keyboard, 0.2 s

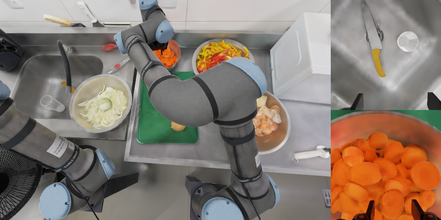R -88 738 596, 0 100 0, -98 0 -18, 54. L -795 613 482, 0 100 0, -79 0 -61, 88. Camera 1020, -5 94 33, 100 5 0

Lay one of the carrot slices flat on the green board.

R> x40
